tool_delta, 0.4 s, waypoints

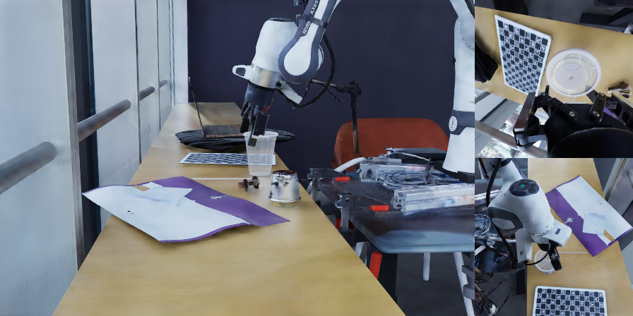R 28 221 1429, -25 95 19, 24 25 -94, 87. Camera 323, 0 19 98, 100 0 0

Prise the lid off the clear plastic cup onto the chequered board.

R505500498500500500501
